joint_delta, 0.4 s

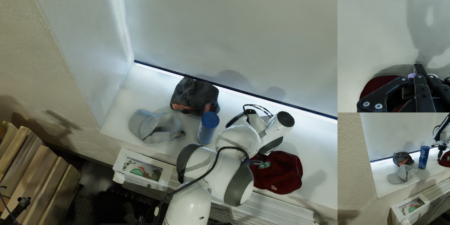R joints -21 47 -22 -98 26 138 115, 499 -433 17, 0 2 -100, 14 -99 -2, 1. Camera 49 4 1311, 45 -1 -89, 0 -100 1

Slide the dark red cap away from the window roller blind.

R513452501416485548448499
